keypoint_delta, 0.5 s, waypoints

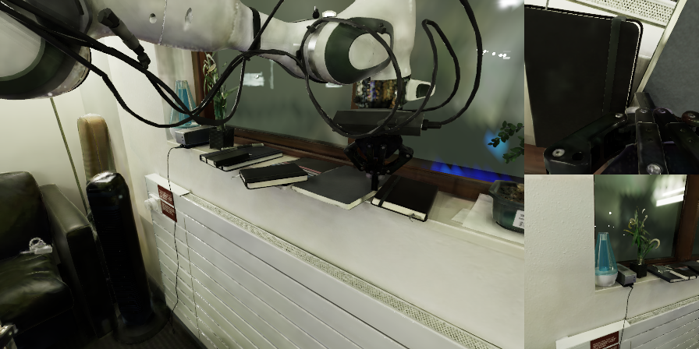R 230 223 542, 11 99 13, -86 3 51, 0. Camera 250, -1 34 94, 100 2 0

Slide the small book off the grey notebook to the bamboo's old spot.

R522501482502496520511495517
